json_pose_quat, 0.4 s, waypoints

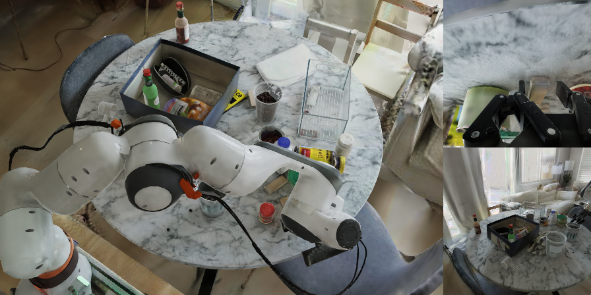R 504 -433 17, 33 47 -82, -81 58 0, 48. Camera -144 -608 1266, 48 32 -82, 56 -83 0
{"arm": {"position": [0.504, -0.433, 0.017], "rotation": [0.269, -0.435, 0.848, 0.139], "gripper": 0.048}}

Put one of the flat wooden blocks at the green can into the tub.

{"arm": {"position": [0.505, -0.434, 0.016], "rotation": [0.267, -0.437, 0.847, 0.141]}}
